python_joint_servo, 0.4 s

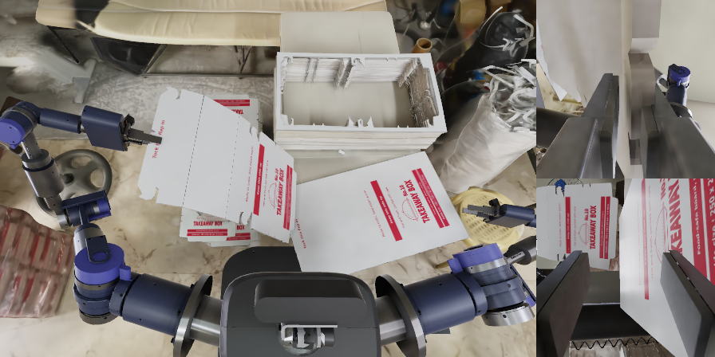R joints 92 -53 -8 -40 65 139 -33, 309 -683 102, 25 96 -15, 4 -17 -99, 37. L joints 42 46 -101 -99 -117 101 -62, 397 366 468, -8 -94 -32, -2 -32 95, 9. Camera -11 58 1212, 37 0 -93, 0 -100 -1
right.servo_j([1.611, -0.920, -0.134, -0.692, 1.141, 2.430, -0.578])
right.gripper.move(0.037)
left.servo_j([0.740, 0.809, -1.760, -1.732, -2.049, 1.762, -1.084])
left.gripper.move(0.009)

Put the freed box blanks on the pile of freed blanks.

right.servo_j([1.611, -0.925, -0.132, -0.694, 1.141, 2.422, -0.578])
right.gripper.move(0.036)
left.servo_j([0.759, 0.708, -1.903, -1.508, -2.063, 1.928, -0.955])
left.gripper.move(0.000)
